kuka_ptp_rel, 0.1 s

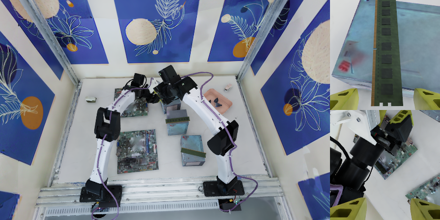R joints 36 118 126 -62 -4 88, 418 6 262, 43 41 -80, -63 -50 -59, 38. L joints -19 141 119 -28 35 35, 543 13 92, 30 -70 -65, -91 -40 1, 46. Camera -131 5 1002, 53 -3 -85, -4 -100 1

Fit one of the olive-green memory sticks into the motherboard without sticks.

R: GRIP(38.2)
L: GRIP(45.9)
